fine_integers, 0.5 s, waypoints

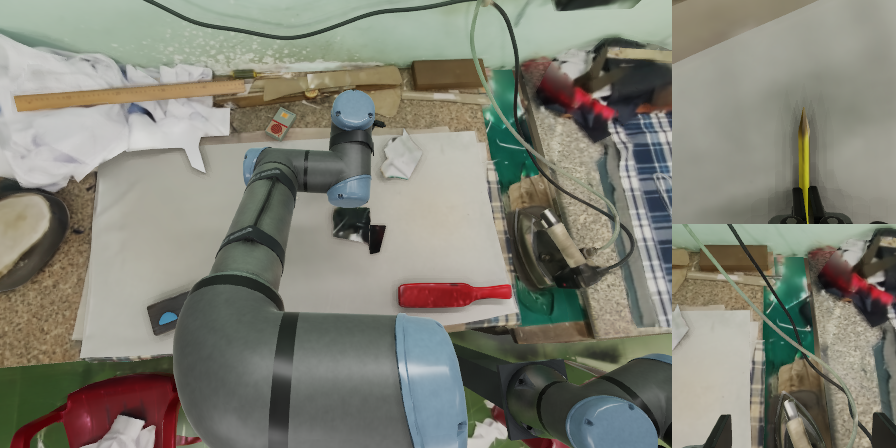R 376 -371 435, 50 -1 -87, -1 -100 1, 88. L 578 105 14, 0 0 -100, -37 -93 0, 6. Camera 268 184 850, 21 -6 -98, -8 -100 4
37596,-37115,43485,30234,-158,8093,8759,57832,10513,1403,30849,-5887,-46,612

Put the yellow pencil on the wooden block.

37598,-37115,43486,30234,-158,8094,8760,57749,10725,7601,30839,-5943,-43,17
